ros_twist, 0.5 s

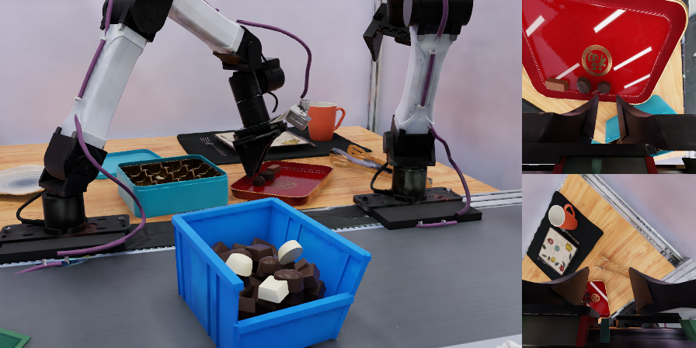R 266 -401 258, 56 -37 -74, -71 -67 -21, 84. L 200 -59 41, -19 -28 -94, -87 49 3, 36. Camera -860 203 354, 93 -24 -29, -25 -97 0

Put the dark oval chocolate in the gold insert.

right_twist: {linear: {x: 0.000, y: 0.000, z: 0.000}, angular: {x: 0.00, y: 0.00, z: 0.00}}
right_gripper: {position: 0.084}
left_twist: {linear: {x: -0.002, y: 0.002, z: -0.002}, angular: {x: 0.01, y: 0.01, z: 0.00}}
left_gripper: {position: 0.035}
